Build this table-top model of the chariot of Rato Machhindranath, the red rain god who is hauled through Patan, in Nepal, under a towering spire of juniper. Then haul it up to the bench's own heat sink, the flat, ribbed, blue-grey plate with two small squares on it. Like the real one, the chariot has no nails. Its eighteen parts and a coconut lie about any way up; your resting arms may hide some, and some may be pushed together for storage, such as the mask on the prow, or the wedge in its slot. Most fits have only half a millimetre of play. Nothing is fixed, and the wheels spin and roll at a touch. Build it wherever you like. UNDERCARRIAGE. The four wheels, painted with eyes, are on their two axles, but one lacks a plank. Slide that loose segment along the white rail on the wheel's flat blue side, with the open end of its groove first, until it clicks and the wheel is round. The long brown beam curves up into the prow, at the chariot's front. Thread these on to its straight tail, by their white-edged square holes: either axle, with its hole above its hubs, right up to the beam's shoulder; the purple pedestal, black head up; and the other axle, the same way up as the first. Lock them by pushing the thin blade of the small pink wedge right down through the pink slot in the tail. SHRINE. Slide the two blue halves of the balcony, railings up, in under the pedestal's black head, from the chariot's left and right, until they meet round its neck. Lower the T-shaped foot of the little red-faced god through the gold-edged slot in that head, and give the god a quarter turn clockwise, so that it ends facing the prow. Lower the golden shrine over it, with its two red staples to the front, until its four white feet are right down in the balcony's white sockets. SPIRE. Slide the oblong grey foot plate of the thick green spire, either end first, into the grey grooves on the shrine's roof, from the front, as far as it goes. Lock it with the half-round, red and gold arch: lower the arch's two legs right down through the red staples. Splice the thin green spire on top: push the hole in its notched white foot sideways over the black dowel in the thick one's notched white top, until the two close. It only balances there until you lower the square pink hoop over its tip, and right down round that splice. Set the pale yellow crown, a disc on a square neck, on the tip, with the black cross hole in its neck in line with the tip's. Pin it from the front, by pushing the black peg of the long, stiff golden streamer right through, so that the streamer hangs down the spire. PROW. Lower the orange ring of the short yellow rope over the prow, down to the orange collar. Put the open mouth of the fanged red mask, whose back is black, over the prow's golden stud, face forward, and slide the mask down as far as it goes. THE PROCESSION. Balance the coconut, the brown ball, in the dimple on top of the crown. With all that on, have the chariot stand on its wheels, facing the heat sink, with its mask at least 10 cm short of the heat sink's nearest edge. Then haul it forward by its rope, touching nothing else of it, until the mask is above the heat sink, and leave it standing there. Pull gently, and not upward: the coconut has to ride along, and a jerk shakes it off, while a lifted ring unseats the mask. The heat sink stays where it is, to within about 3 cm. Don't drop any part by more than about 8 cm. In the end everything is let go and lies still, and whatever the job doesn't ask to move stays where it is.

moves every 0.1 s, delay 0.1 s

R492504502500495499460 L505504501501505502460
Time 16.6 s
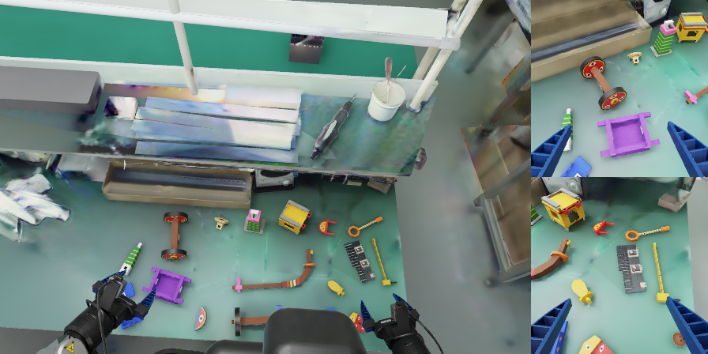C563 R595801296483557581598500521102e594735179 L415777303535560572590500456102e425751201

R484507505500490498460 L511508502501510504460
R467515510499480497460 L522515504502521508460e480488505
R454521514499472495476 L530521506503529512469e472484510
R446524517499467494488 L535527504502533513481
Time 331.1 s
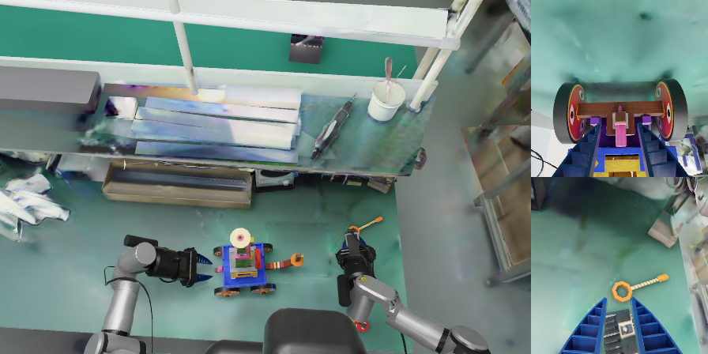C563 R584812349514563576597474503026e619740255 L461821321570571505492501600039e414753255

R517537524484524518500
R512536522485523516500e470509534
R505526517488517512500
R502516513492512509500
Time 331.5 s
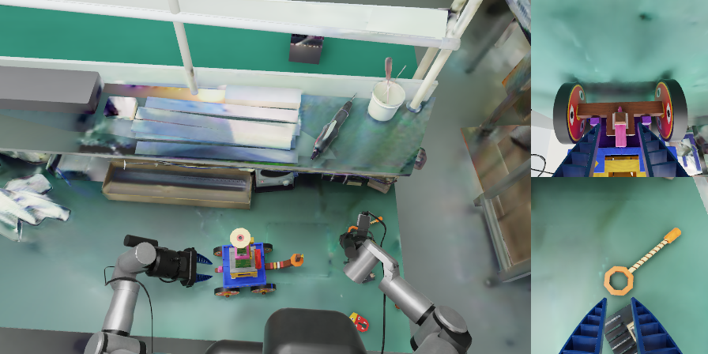C563 R590828356517583552597496475026e610742267 L461821321570571505491501600039e414753255

R500507507497505504500
R499501503
R498500501
hold
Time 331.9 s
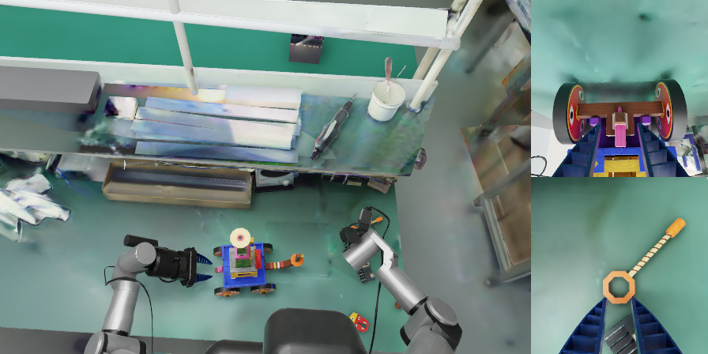C563 R590831359516587547595500468026e606743271 L461821321570571505491501600039e414753255

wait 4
R500500500500500500540
R500500500500500500540
R500500500500500500530
R500500500500500500511
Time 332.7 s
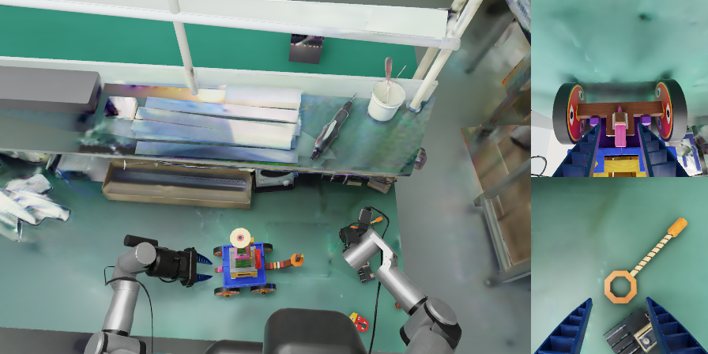C563 R590831359516587547595500468062e605743271 L461821321570571505491501600039e414753255

hold
hold
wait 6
R501504502
R502509505
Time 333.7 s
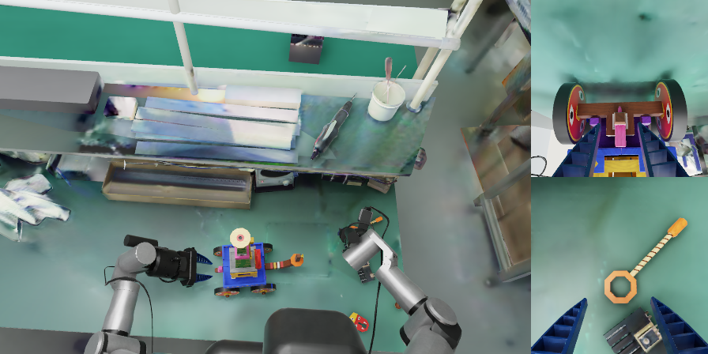C563 R590831359516587547595500468068e605743272 L461821321570571505491501600039e414753255

R504514507
R504517508
R503515506
R502511504
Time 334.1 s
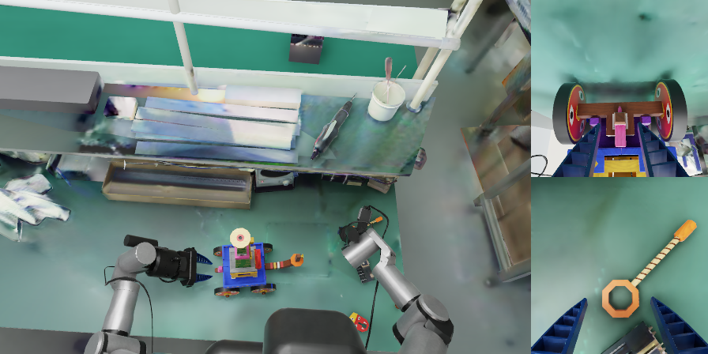C563 R591836362516586547595500468068e601744273 L461821321570571505491501600039e414753255

R501505502
hold
hold
hold
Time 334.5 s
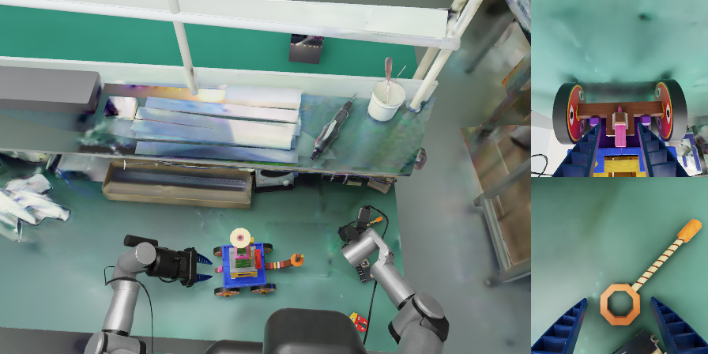C563 R592838363516587547595500468068e599745275 L461821321570571505491501600039e414753255

R500500500500501500460
R500500500500501500460
R500500500500500500473
R501500500500500500489
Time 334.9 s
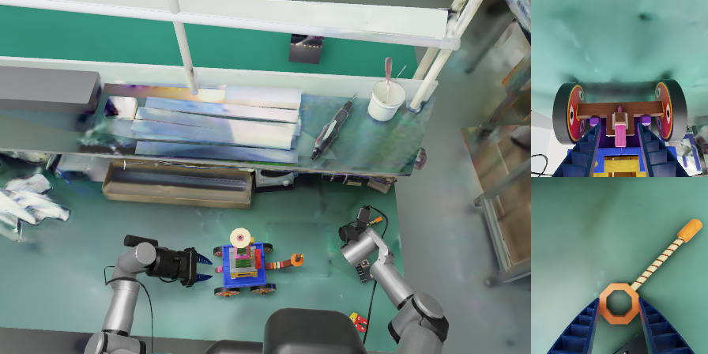C563 R591838363516587547595500467041e599745275 L461821321570571505491501600039e414753255

R501500500500500500489
R501500500500501500489
hold
hold
